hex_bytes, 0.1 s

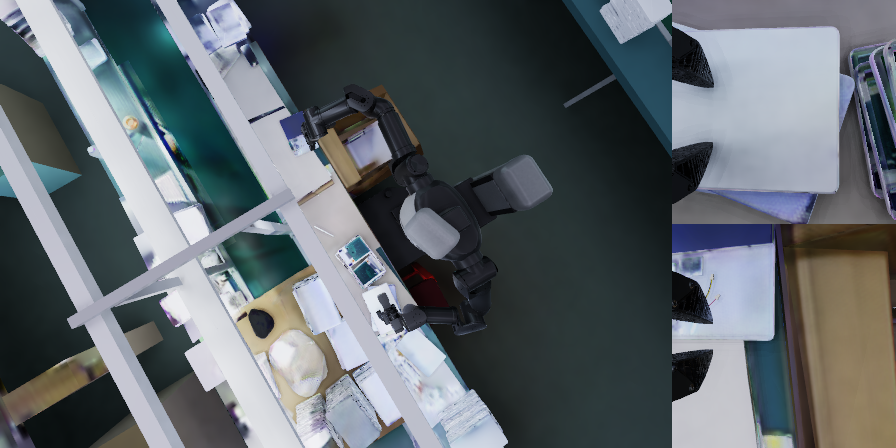R -148 1461 532, -12 99 -6, 42 0 -91, 23. L 269 1481 -375, 0 100 0, 91 0 41, 50. Camera 1529, 0 100 6, 100 0 0

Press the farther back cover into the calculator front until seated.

800800800800800800BDA800800800800800800766
